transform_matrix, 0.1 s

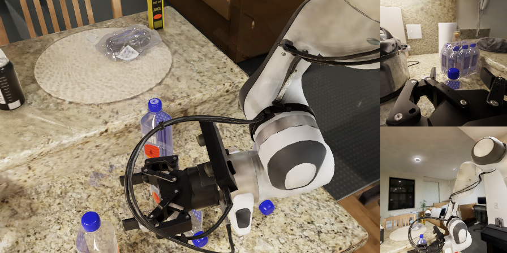R 425 309 207, 35 93 -9, 94 -35 0, 84. Camera 23 421 741, 64 -38 -67, -51 -86 0
matrix: 0.031 0.937 0.347 0.425 0.082 -0.349 0.934 0.309 0.996 0.000 -0.088 0.207; gripper: 0.084

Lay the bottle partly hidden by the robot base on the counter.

matrix: 0.040 0.940 0.338 0.442 0.095 -0.340 0.936 0.354 0.995 -0.005 -0.103 0.172; gripper: 0.054
